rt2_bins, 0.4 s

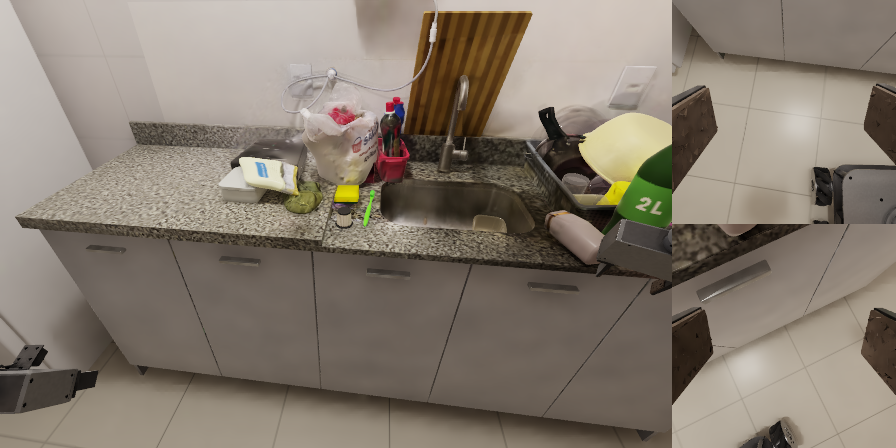R 531 -571 263, 42 -28 -86, -56 -83 0, 78. L 367 459 196, 56 4 -83, 3 -100 -3, 78. Base. Camera 81 -1 716, 82 0 -58, 0 -100 -1

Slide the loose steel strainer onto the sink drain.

0 128 128 128 128 128 128 0 128 128 128 128 128 128 0 143 129 136
